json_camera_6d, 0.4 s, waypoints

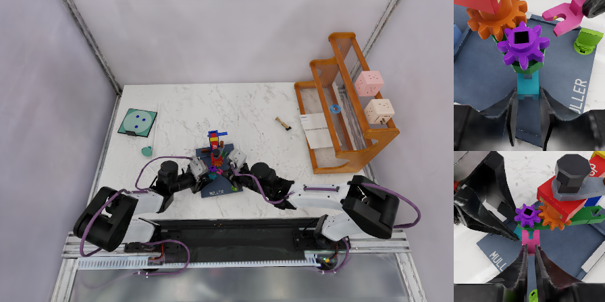R -8 80 907, -80 -32 51, 55 -73 40, 7. L -71 105 983, 83 -23 51, 47 77 -43, 20. Camera 953, -1 -50 -87
{"right": {"position": [-0.008, 0.080, 0.907], "rotation": [-0.248, -0.603, -0.758, 0.551, -0.732, 0.401], "gripper": 0.007}, "left": {"position": [-0.071, 0.105, 0.983], "rotation": [0.297, -0.593, -0.748, 0.471, 0.773, -0.425], "gripper": 0.020}}

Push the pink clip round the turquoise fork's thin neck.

{"right": {"position": [-0.008, 0.080, 0.907], "rotation": [-0.248, -0.604, -0.757, 0.552, -0.731, 0.402], "gripper": 0.000}, "left": {"position": [-0.069, 0.096, 0.973], "rotation": [0.297, -0.596, -0.746, 0.472, 0.771, -0.428], "gripper": 0.000}}
